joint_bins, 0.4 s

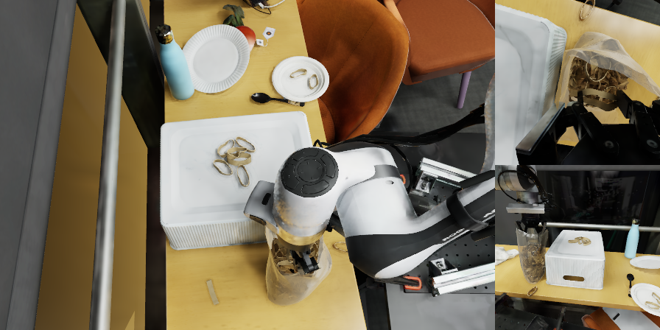R joints -2 17 14 -118 -3 134 -9, 568 125 195, -4 3 -100, -40 91 4, 52. Camera 640 332 985, 4 -44 -90, -100 -6 -1

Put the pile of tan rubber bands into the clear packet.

128 127 128 128 128 128 128 185
